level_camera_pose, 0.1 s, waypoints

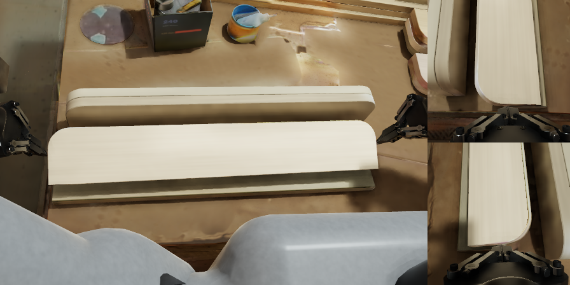R 430 676 390, -39 92 -8, -11 4 99, 0. L -193 674 318, 37 92 7, 12 3 -99, 0. Camera 741, 13 87 47, 99 -15 0
R608669347461592492489504599000 L452669329537592507512503401000

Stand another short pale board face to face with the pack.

R606666349456589513488480597000 L456666332538588529511527404000
